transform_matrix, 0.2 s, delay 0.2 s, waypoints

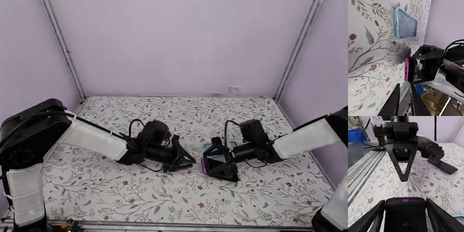R 231 -107 80, -5 92 -39, 100 5 0, 74. L 225 -45 86, 9 -86 -50, 7 -50 86, 22. Camera -178 3 643, 76 2 -64, 2 -100 -1
right matrix: -0.018 0.999 -0.047 0.231 0.395 0.050 0.918 -0.107 0.919 -0.002 -0.395 0.080; gripper: 0.074
left matrix: 0.993 0.072 0.091 0.225 0.115 -0.500 -0.859 -0.045 -0.016 0.863 -0.505 0.086; gripper: 0.022

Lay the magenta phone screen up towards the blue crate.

right matrix: -0.020 0.998 -0.063 0.228 0.376 0.065 0.924 -0.107 0.926 -0.005 -0.377 0.084; gripper: 0.034
left matrix: 0.993 0.066 0.096 0.226 0.116 -0.487 -0.866 -0.047 -0.010 0.871 -0.491 0.089; gripper: 0.021
